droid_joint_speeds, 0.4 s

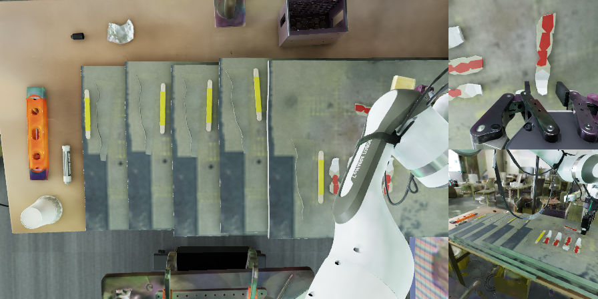R joints -16 50 -25 -70 21 116 60, 634 -407 122, 0 0 -100, 98 -22 -1, 46. Camera 614 9 1046, -6 -1 -100, 2 -100 1

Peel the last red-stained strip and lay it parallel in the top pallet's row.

[0.01, 0.00, -0.01, 0.00, 0.01, 0.00, -0.01, 0.48]
